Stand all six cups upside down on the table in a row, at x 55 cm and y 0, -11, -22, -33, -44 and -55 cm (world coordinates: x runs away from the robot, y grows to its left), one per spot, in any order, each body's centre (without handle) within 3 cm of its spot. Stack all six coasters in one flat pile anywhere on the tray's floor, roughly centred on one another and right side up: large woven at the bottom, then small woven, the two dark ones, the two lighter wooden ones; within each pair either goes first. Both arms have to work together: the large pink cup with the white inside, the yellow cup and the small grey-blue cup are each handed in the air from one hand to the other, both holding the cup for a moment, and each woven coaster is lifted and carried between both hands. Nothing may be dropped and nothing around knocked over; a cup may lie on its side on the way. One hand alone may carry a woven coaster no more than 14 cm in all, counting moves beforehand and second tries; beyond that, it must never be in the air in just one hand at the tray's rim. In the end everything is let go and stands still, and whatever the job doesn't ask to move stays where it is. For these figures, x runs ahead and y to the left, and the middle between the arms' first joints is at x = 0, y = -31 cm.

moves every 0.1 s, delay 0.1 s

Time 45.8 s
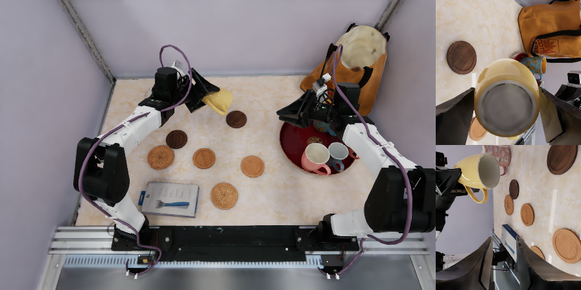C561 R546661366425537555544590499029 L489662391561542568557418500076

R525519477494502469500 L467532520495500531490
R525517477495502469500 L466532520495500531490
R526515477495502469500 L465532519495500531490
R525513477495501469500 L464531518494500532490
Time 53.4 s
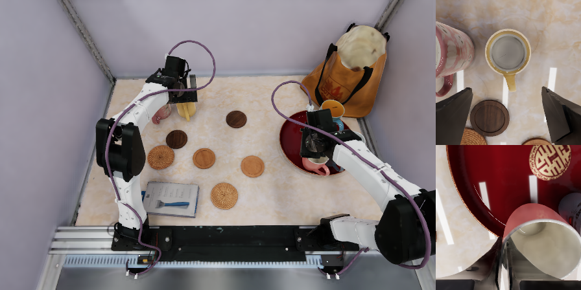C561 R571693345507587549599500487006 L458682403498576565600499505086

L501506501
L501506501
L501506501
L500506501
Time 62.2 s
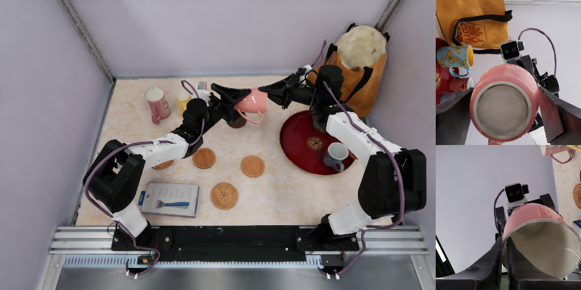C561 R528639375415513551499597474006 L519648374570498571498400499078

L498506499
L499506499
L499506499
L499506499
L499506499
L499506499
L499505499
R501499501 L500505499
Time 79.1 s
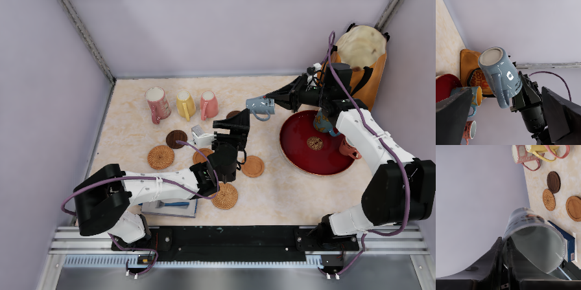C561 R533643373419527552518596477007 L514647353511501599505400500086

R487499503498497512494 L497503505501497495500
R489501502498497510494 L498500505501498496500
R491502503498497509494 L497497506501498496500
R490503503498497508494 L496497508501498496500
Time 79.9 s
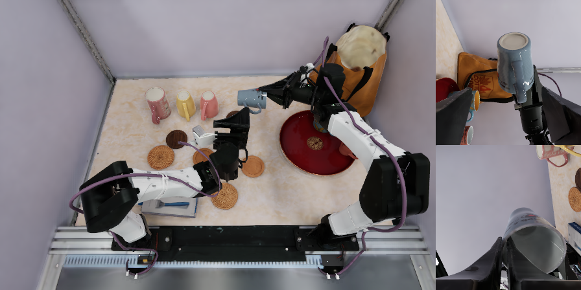C561 R528638375416515552502597476007 L514648355508500600502400500086

R496509501498498503494 L498499502
R498511502 L498499502
R499513502 L498500502
R499513502 L498500502
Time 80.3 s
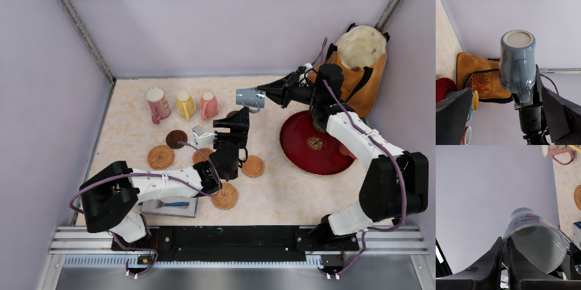C561 R527637375416513552500597476007 L514648356508500600501400500086

R499513501
R499512501
R500508499
R500502499
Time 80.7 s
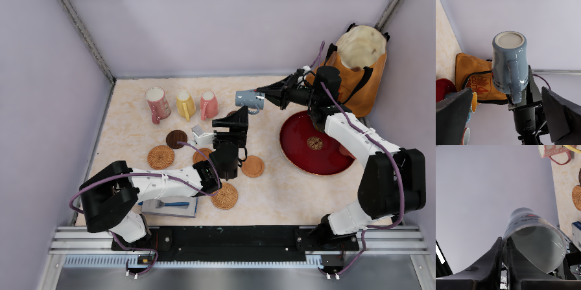C561 R527641375415513551499596474007 L513648356507500600500400500086

R500497498
R500497499
hold
hold
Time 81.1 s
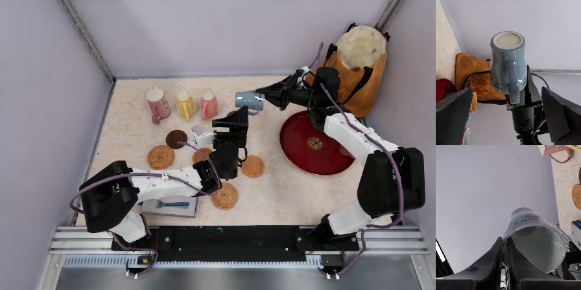C561 R526641375415513550499597474007 L513648356507500600500400500086

hold
L501500504
L502500509
L503500519
L505501526
L507502529
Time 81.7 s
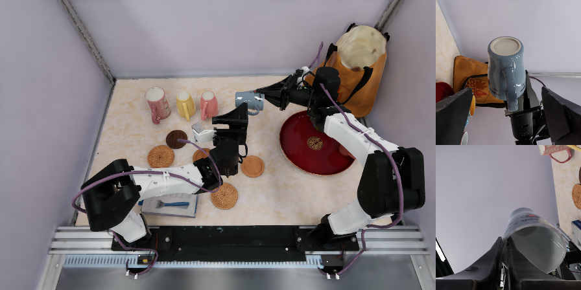C561 R526641375415513550499597474007 L513647360506499600499400499086

L508502526500503501500
L509502520500504501500
L509501516500504500500
L508501512500503500500
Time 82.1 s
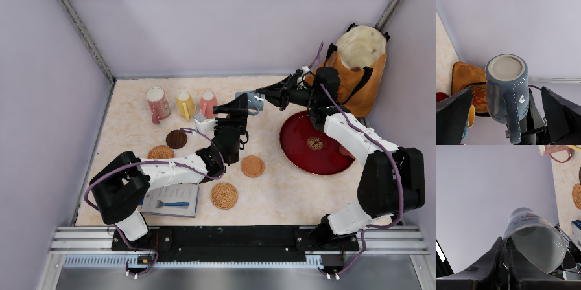C561 R526641375415513550499597474007 L514647368505499600500400499086

L507500510
L506501509
L505501509
L505501509
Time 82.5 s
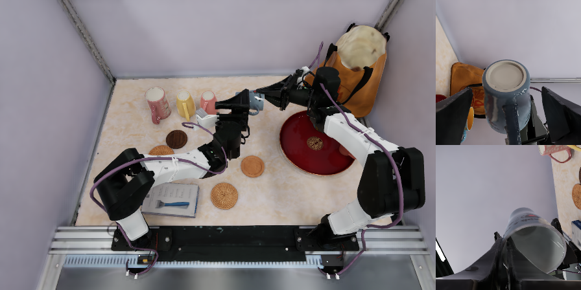C561 R526641375415513550499597474007 L515647372506499600500400499086

L504501506
L503501501
L503501497
L503501497500502500460
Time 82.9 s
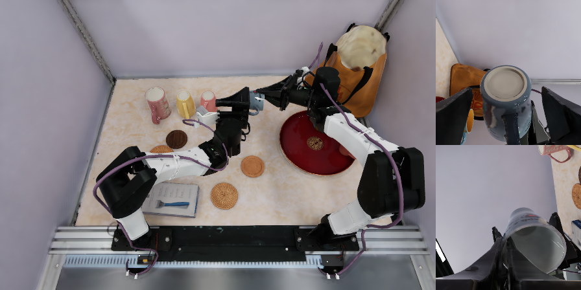C561 R526641375415513550499596474007 L515647374506500600500400500086

L503501497500502500460
L503501497500502500460
L502501497500502500460
L502501497500502500460
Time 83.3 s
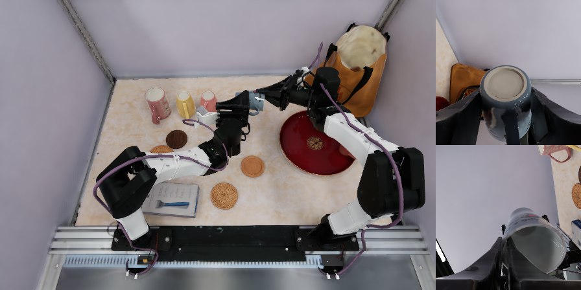C561 R526641375415513550499596474007 L515647374506500600500400500057

L502501497500502500460
L502501497
L502501497
L501501498
L501501498
hold
L501501498
hold
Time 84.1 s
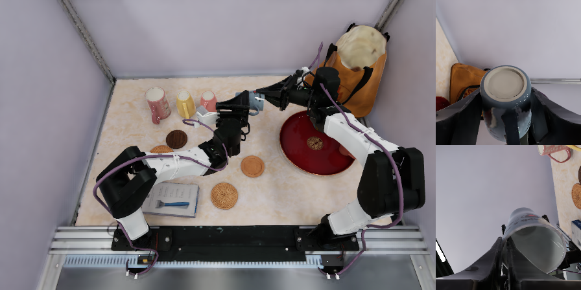C561 R526641375415513550499596474007 L515648374506500600500400500057

R501498500
R501498500
R500498500
R500498500501500501516
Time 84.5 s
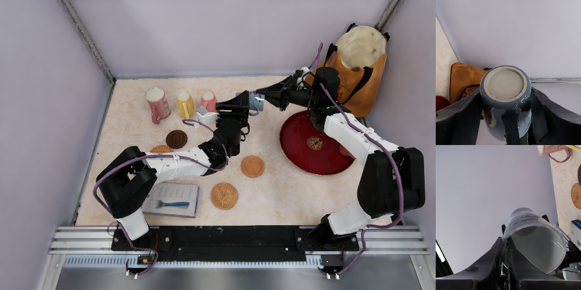C561 R526641375415514550500596474007 L515648374507500600500400500057

R500498500501500501516
R500498500501501501515
R500499500 L499495500
L499495500
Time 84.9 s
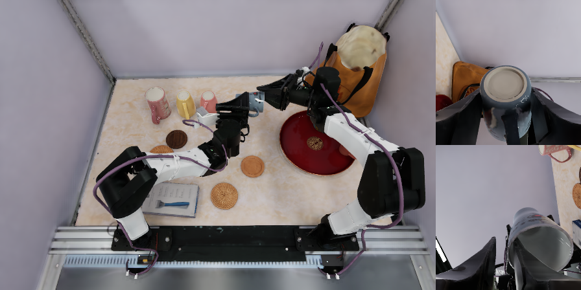C561 R527641375415513551499596473022 L516649374508500600500400500057

L499495500
L499496500
L499497501
R500502501 L500497501
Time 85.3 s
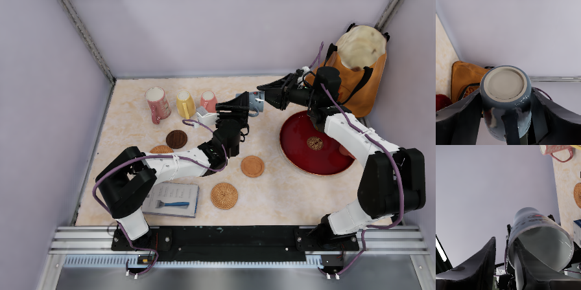C561 R527640375415512550498597474022 L516648373508500600500400500057

R506503500 L500498501
R512503500
R524503500 L495499501
R536504500 L490499502501499502490
R545505501500501498508 L490503505502500504490
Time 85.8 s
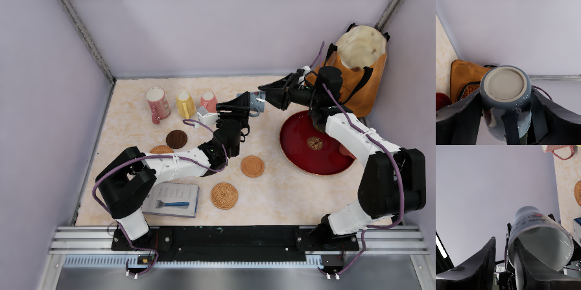C561 R527640374414511549498597474022 L516648373509500600500400500057

R548508501499501497508 L491506508503500507490
R539514496498499492506 L498511512504501510490
R528520490495495489500 L505509516507503511490
R527525487494494483500 L514512521509505514490
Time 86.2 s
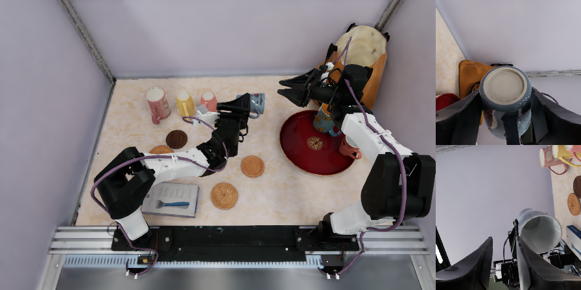C561 R544638377418511556500598480030 L516650373512500599509400499057

R531529484494494480500 L522514524512507516490
R537535482493494477500 L525508526514508516490
R540541480490494476500 L525498526516509514490
R529542480488494481500 L518487521515507508490
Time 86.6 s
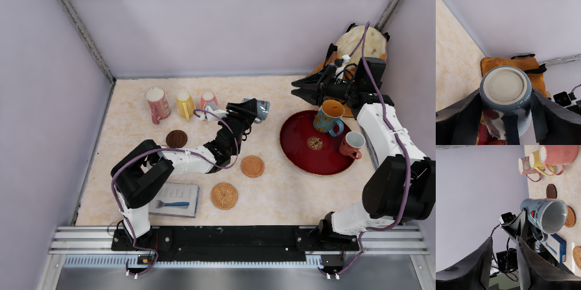C561 R555639376422525557520597485030 L523661378520501598532405494057

R529547480486494481500 L517485520515507508490
R532551479485495480500 L518487521516507509490
R529543482486496484500 L516488520514506507490
R533541481488497482500 L517494522514506509490
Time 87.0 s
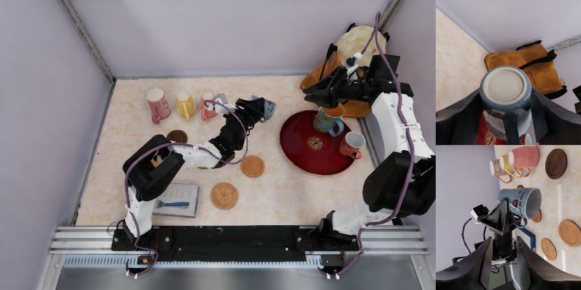C561 R565645374428541556540590485030 L529663382529497596545412483057

R533540479488496481500 L517497522514507510490
R528535481488496484500 L515493520514506507490
R532536481488496483500 L516494521514506508490
R534537479488496482500 L517495522515506510490
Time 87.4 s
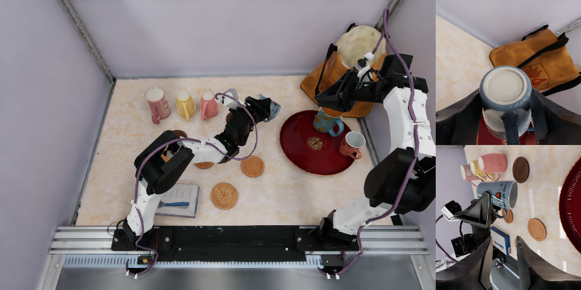C561 R576650372438555557557581484030 L535668386537496593556421474057

R528534480488496485500 L515491521514505507490
R532534480489497484500 L516495522514506509490
R534535480489497483500 L516499522513507512490
R528532481489497486500 L513498521512506510490
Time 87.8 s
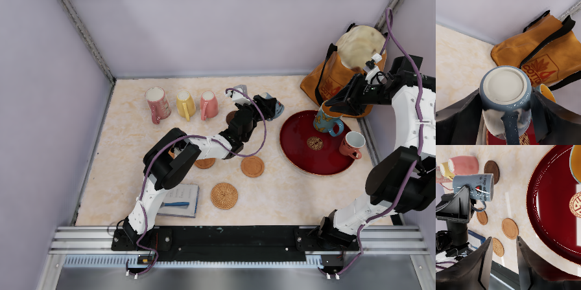C561 R586656369450566557572568484030 L542670390545494589563432464057

R532532481489497484500 L515502522512506512490
R534532480489496483500 L516505522512506513490
R528530481489496486500 L514503521511505510490
R532531480489497484500 L515506522511506512490
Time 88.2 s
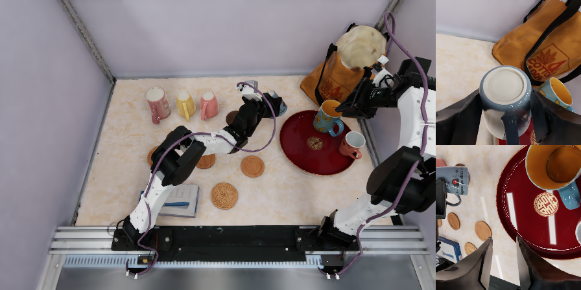C561 R597660368465574557583552483030 L548673395552494585569445454057

R534533479489497483500 L515507523512506514490
R528531480490497486500 L513503522511505511490
R532533480490497484500 L514505523512506512490
R534534479491497482500 L515508524512506514490
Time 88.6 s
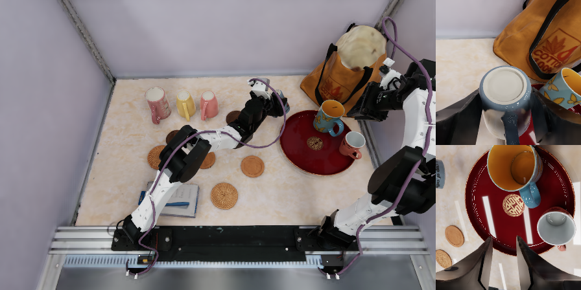C561 R607664366479580556592536482030 L554677398559498581573459445057

R526529480491497486500 L512504522511505511490
R528527480492497485500 L512507523511505513490
R529525481493497485500 L513510523511506514490
R528529481493497484500 L516508526513506514490
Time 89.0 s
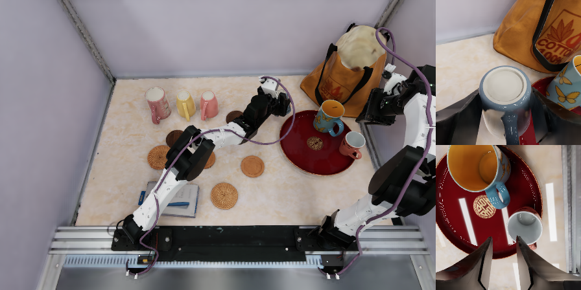C561 R617670364494583555596519482030 L560681402565502576574475437057

R527532480493497485500 L515510526512506514490
R520535483493497489500 L511519523510505514490
R514538486493497493500 L508524521509504512490
R507531488493497497500 L501519516507503508490
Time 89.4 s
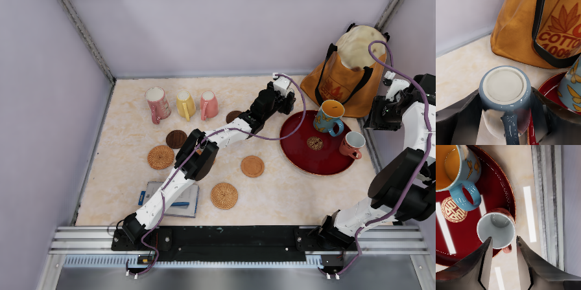C561 R625676361507584554598504482030 L567685407570506571571491430057

R501527489493497499500 L497520514506501504490
R498524489493498501500 L495515513505500501490
R496524487493498502500 L496504515506499497490
R494523486492498503500 L496500515506499495490
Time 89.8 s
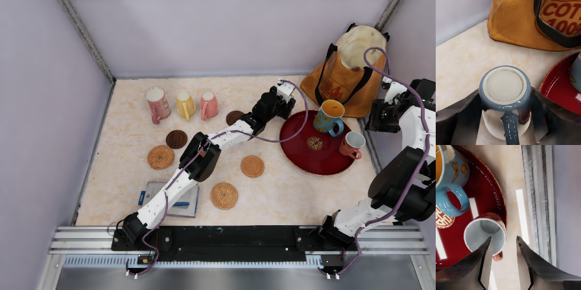C561 R628679362511583555599499483030 L568694407572513568569499428057

R494520485492498504500 L495497515506499494490
R494517486492498504500 L494496514506498494490
R493518485491498504500 L494497514506498494490
R492518485491498505500 L494497514506498494490
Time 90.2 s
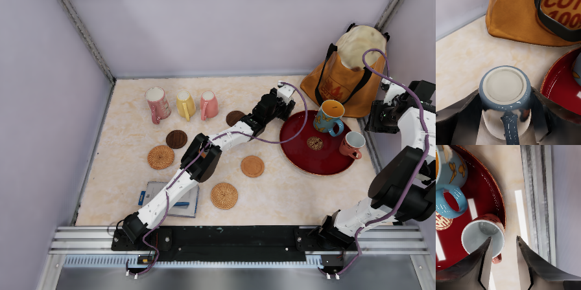C561 R628680362511582556599498483030 L568697407572513568568500427057

R492518485491499505500 L494500514506498494490
R492516486492499505500 L494503514505498494490
R494513489494499504500 L493503514505498494490
R496509494496500503500 L493505513504498495490
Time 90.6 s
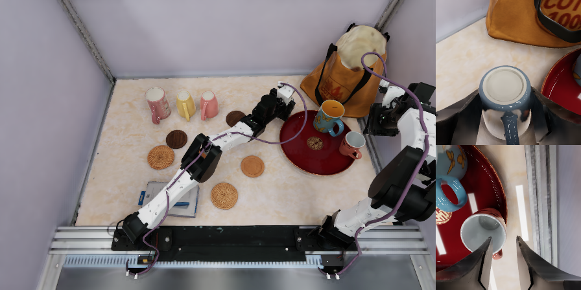C561 R627682360509584553599499484030 L569697407572512568568500427057

R498507498497500502500 L493507513504498495490
R498504500 L493507513504498496490
R499502501 L492506512503498496490
R500498502 L492506512503498496490
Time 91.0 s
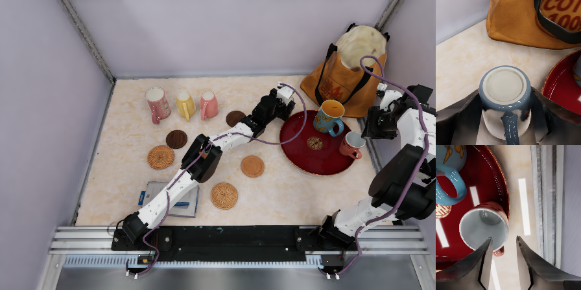C561 R626685358507587549599501484030 L569697408573510568568500427057

R500497503 L492506512502498496490
R500497503 L492507512502498496490
R500497503 L492506511502498497490
R501497503 L493506509501498498490
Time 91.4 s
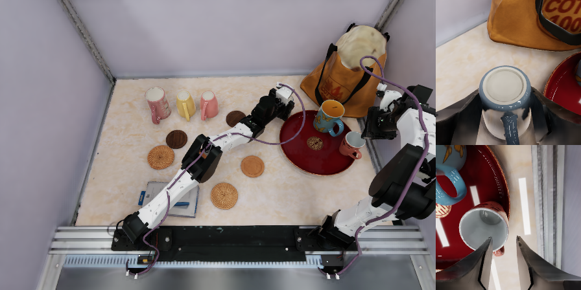C561 R626685358507587548599501484030 L569697409573508568568500427057

R501497502 L495506505
R501497502 L498506502
R501497502 L499506499
R501497502 L500506499
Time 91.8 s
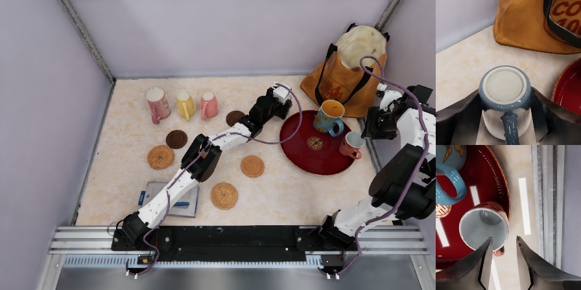C561 R626685358507587548599501484030 L567697411572504569569500428057

R501497502 L500506499
R501497502 L500506499
R501497502 L500506498
R501497502 L500506498
R501497502 L500506498
R501497502 L500505499
R502497502 L500505498
R501498501 L500505498
L500505498
L500505499
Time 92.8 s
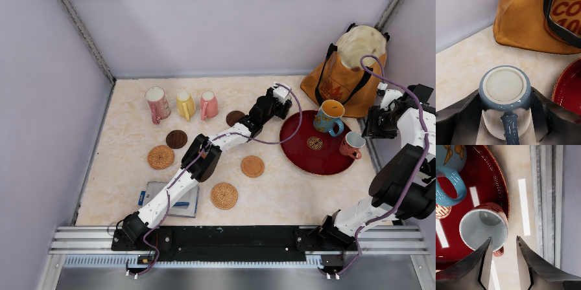C561 R627684358507587549599501484030 L567697411572504569569500428057

L500505499
L500505499
L500505499
L500505499
R500505500 L500505499499500501518
R499510500 L500505499499500501518
R498519500 L500505499499500501517
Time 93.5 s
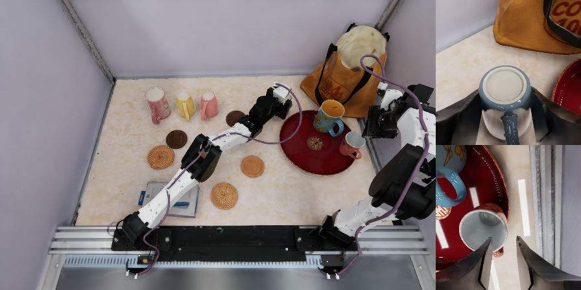C561 R627684358508586550599500484030 L567698411572505569569500428064

R497530498 L501495500
R495535496 L500481499504500497500
R495535497 L497473497505500496500
R497529499 L492465492505500497500
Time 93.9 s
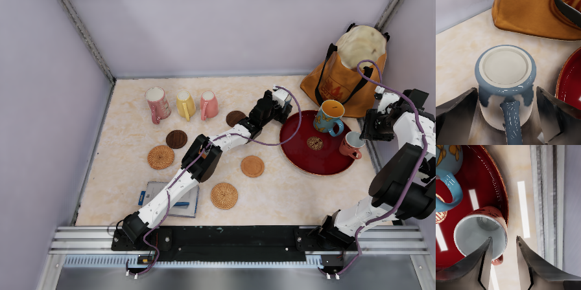C561 R627689358508586551599500484030 L566703410571510569570499428073

R496526499 L487457487504501498500
R496519499 L488449487505501499500
R495514497 L492440490507501497500
R495512497497499502500 L497432495509502494500
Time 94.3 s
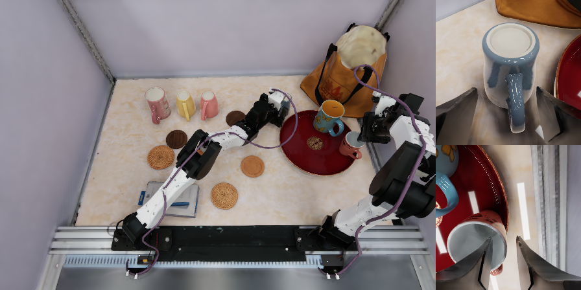C561 R627693359509585552599500484030 L561705406570516570571498430073

R495512496497499502500 L499430499510501493500
R495512496497499502500 L500428500511501493500
R495512496497499502500 L501431499511502493500
R495512496497499502500 L500434499510502493500
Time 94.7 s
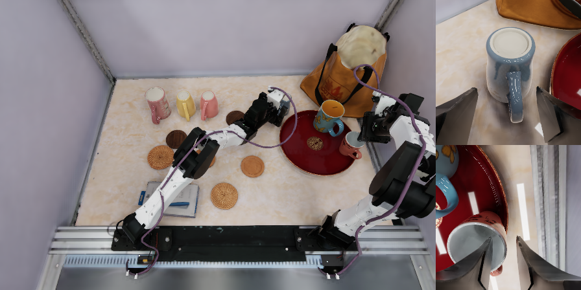C561 R627692359509585552599500484030 L559701405570516570571498430073

R495512495497499502500 L500436499510501493500
R495512495497499502500 L501437500510502493500
R495510496497499502470 L501437499510502493500
R496506498498499501470 L501436500510501493500
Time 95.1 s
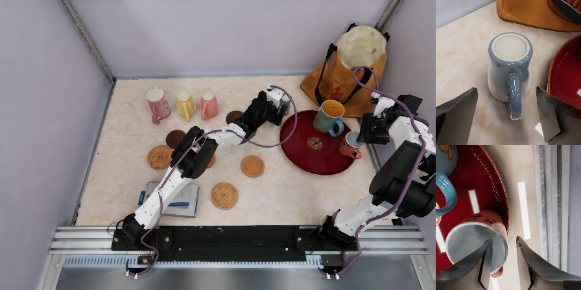C561 R627695358508586550599500484024 L558698404570516570571498430073

R497502500499499500482 L502438499510502493500
R498500499500500500494 L503440500510502493500
R498500499500500500494 L502443501510501494500
R498501499500500500494 L503446500509502494500
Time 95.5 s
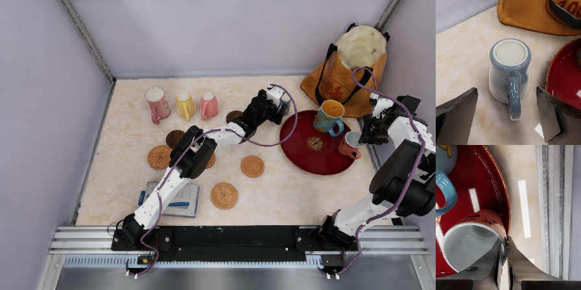C561 R626695358508586550599500484007 L558696404570515570571498430073

R498500499 L502447500509502494500
R498501499 L502447501509502494500
R499501498 L502449500509502494500
R499501498 L503458500508501495500
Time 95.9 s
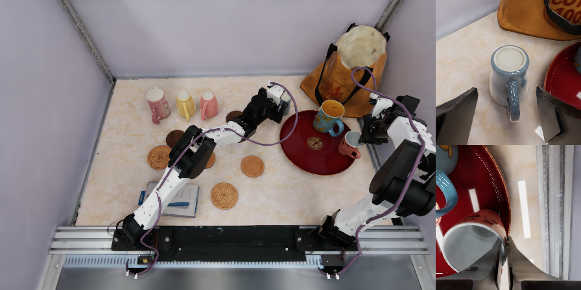C561 R626695359508586550599500484007 L558691404570513570571498429073

R499501498 L502475500506501497500
R499501498 L501494501
R499501498 L501508500
R499501498 L501512500
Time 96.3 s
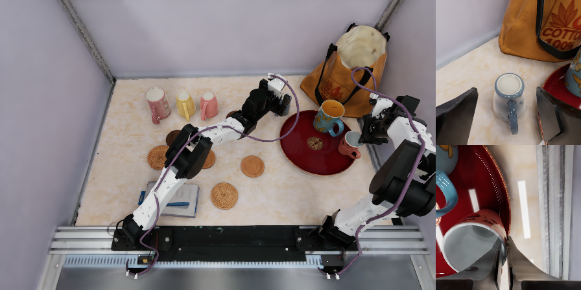C561 R626695359508586550599500484007 L559680404571504570570500429073

R499501498 L501512500
R499501498 L501512500
R499501498 L501511500
R499501498 L501511500
R499500498 L501511500
R499501498 L501511500
R499501498 L501511500
R499501498 L501510500
R499501498 L500506500
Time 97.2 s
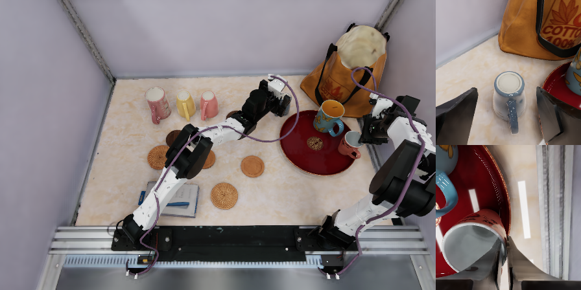C561 R626695359508586550599500484007 L559681404571505570570501429073

R499500498
R499501498 L500497500
R499501498 L500497500
R499501498 L500497500
R499501498 L500497500
R497495498 L498496498498499498514
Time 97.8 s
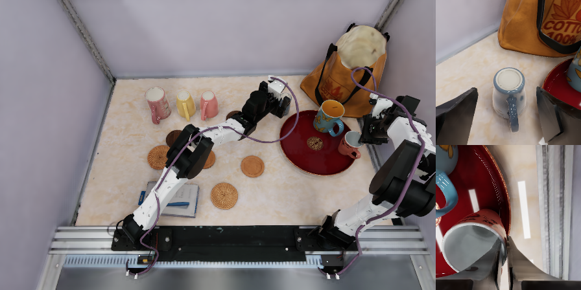C561 R626695359508586550599500484007 L559683404571506570570501429073

R495490498 L496495496498499496514
R492478498 L491492491495498493510
R491465498 L486488486494497489500
R494451497 L483475483493496485500
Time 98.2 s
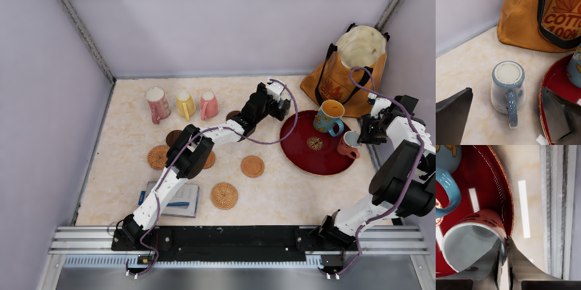C561 R624695358506587549599501485007 L558688403571509570570498429086

R500436501 L482453483495496480500
R505430504505503497494 L485439485498495478500
R505428503505502497494 L484437485498495476500
R502431500504502498494 L482444484497494476500
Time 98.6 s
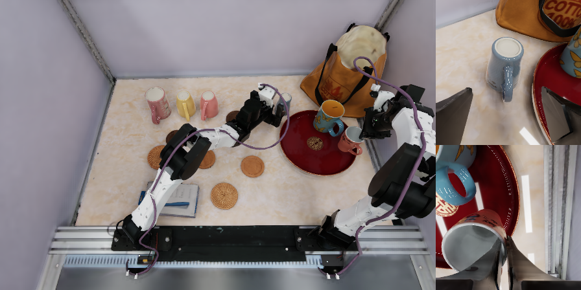C561 R622686358504588547599502486007 L553690397570512571572486432086

R501434497503502498494 L481454482495494477500
R496435497502502500494 L478457479493494476500
R493437496501503501494 L476455477492494475500
R493449496501503502494 L480455481495494477500
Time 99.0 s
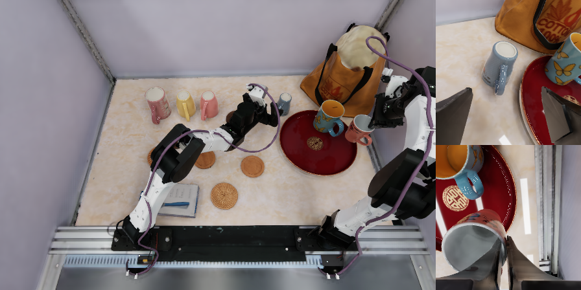C561 R622668359505587549599502486007 L547683391567507574572468438086

R486461497499503506494 L478451480495494475500
R479472496497504510494 L476451478493493473500
R468479499496505516494 L471456472490493472500
R459482501497505520494 L469453472489492471500
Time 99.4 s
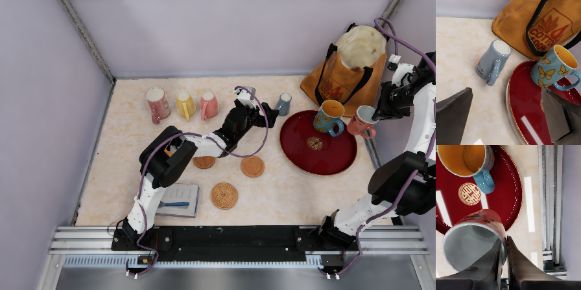C561 R618658359502588547599506484007 L541678385564503577568450446086

R452485502498506523494 L470451473490492470500
R449487502498506525494 L470454474490492471500
R460487503499506521494 L476462480493494476500
R460487504500506522494 L476467480492494477500
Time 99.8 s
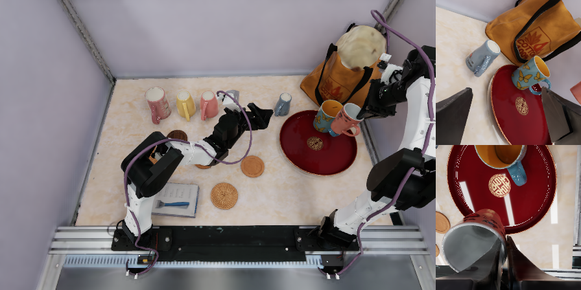C561 R605657360487590543595523480007 L533669377558499581558431458086

R458487506499507523494 L475469479491494477500
R463487506500506520494 L477475481492494480500
R457489505499505522494 L476471480492494479500
R454492504498506525494 L474470479491493477500
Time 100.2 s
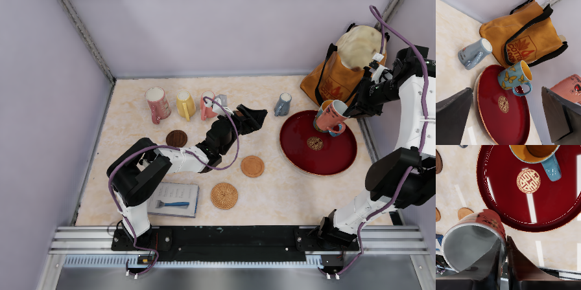C561 R595656361475587542589538475007 L528664371554498584548418467086

R461493503498505522494 L476477481492494481500
R458490505499505523494 L474475479491494480500
R456485508501506524494 L473477479490494479500
R462485508502505521494 L475485481491495483500
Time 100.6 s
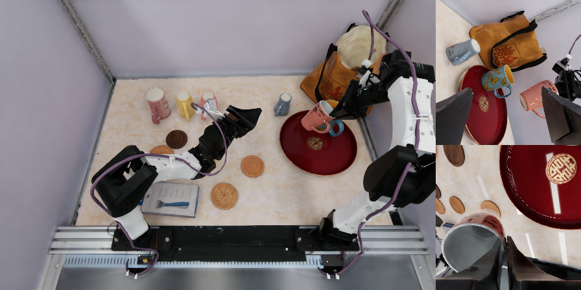C561 R584659361461584537580551468007 L522657365549496587534409476086

R458482507502505523494 L476486481490494483500
R456477508504506524494 L476487482489494484500
R462476507505505521494 L479494484490495487500
R458474507505505523494 L478493484490495487500
